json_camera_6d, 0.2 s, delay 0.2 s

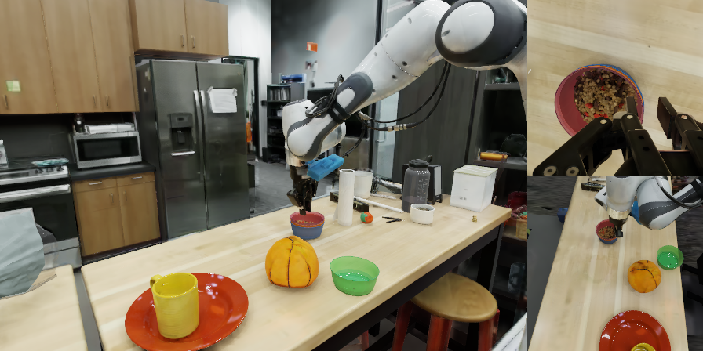R 133 109 982, 14 92 38, -67 37 -65, 26. Camera 463, -2 -97 -24
{"arm": {"position": [0.133, 0.109, 0.982], "rotation": [0.730, 0.165, -0.663, -0.670, 0.367, -0.646], "gripper": 0.026}}

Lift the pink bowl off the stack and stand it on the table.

{"arm": {"position": [0.110, 0.114, 0.997], "rotation": [0.723, 0.157, -0.672, -0.672, 0.384, -0.633], "gripper": 0.027}}
